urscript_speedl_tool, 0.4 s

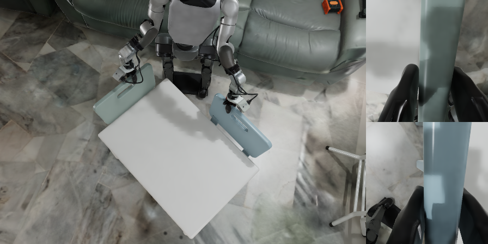R 284 1491 583, 0 95 -30, -73 -20 -66, 26. L -211 1479 734, 7 97 -23, -69 21 70, 26. Camera 2115, 3 94 33, 100 -3 0

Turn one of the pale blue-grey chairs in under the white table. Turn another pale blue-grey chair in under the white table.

speedl(in_tool([0.004, -0.003, -0.001, 0.00, 0.01, -0.01]), a=5) # right
rq_move(255) # right
speedl(in_tool([-0.001, 0.000, 0.001, 0.00, 0.00, 0.00]), a=5) # left
rq_move(255) # left
